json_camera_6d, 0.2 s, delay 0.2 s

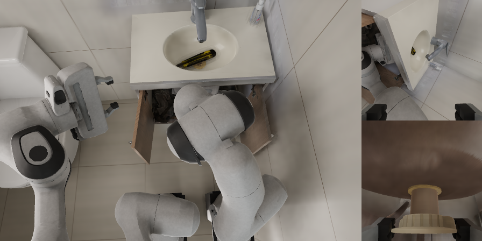R 76 -218 1007, 12 -98 -15, 99 13 -8, 57. L -185 -71 621, 77 -40 49, -1 -78 -63, 66. Camera 1199, -2 -33 -94
{"right": {"position": [0.076, -0.218, 1.007], "rotation": [-0.097, 0.140, -0.985, 0.988, 0.133, -0.078], "gripper": 0.057}, "left": {"position": [-0.185, -0.071, 0.621], "rotation": [-0.636, -0.484, 0.601, -0.005, -0.776, -0.631], "gripper": 0.066}}

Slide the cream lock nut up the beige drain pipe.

{"right": {"position": [0.076, -0.227, 0.982], "rotation": [-0.099, 0.152, -0.983, 0.987, 0.142, -0.077], "gripper": 0.016}, "left": {"position": [-0.185, -0.071, 0.621], "rotation": [-0.635, -0.485, 0.601, -0.006, -0.776, -0.631], "gripper": 0.069}}
